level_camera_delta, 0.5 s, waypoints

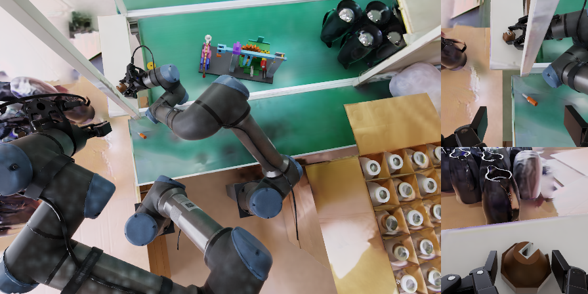R -403 975 435, -87 49 -2, -3 0 100, 57. L -331 616 151, -6 88 47, 99 -2 17, 78. Camera 994, 8 99 15, 100 -8 0

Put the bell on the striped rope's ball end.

R501493501500500500453 L500500500500500500499
